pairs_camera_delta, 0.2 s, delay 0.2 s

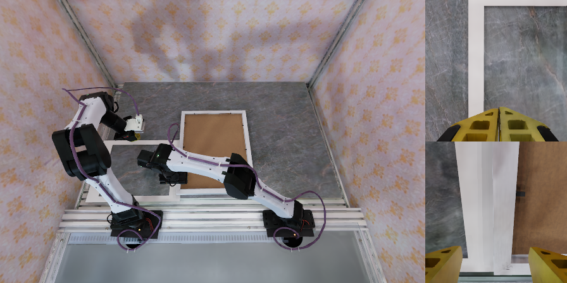R -155 164 821, 1 47 88, 100 -1 0, 51. L -332 -18 860, 41 45 79, 1 87 -50, 0. Camera 852, 0 -49 -87

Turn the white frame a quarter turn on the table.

R: position x=-2 y=+10 z=+21 rotation rx=+0.3 ry=-0.8 rz=+0.5 | L: position x=+0 y=+0 z=+0 rotation rx=+0.1 ry=+0.0 rz=+0.0
